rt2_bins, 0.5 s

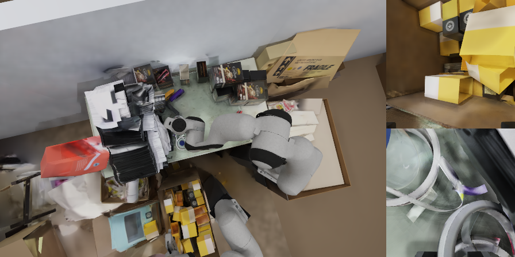R 575 23 54, 7 2 -100, 93 36 7, 22. L 142 570 -14, 48 -31 -82, -68 46 -57, 78. Camera 448 41 1137, 6 -7 -100, -74 -68 1

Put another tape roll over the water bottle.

0 128 128 128 128 128 128 222 128 128 128 128 128 128 0
